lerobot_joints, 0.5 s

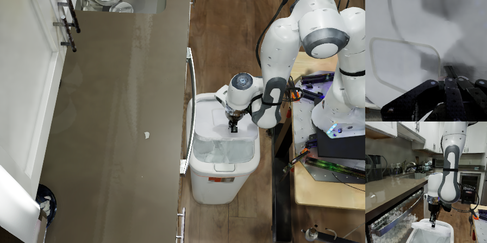R joints 5 24 1 -156 3 180 -2, 376 35 -213, 0 0 -100, -9 100 0, 0. Camera 525 849 1403, 3 -45 -89, -100 -8 1
{"j1.pos": 4.8, "j2.pos": 23.8, "j3.pos": 1.2, "j4.pos": -155.5, "j5.pos": 3.3, "j6.pos": 180.3, "j7.pos": -2.1, "grip.pos": 0}

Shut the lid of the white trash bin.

{"j1.pos": 8.5, "j2.pos": 39.5, "j3.pos": 1.2, "j4.pos": -147.2, "j5.pos": 4.1, "j6.pos": 187.3, "j7.pos": 1.1, "grip.pos": 0}
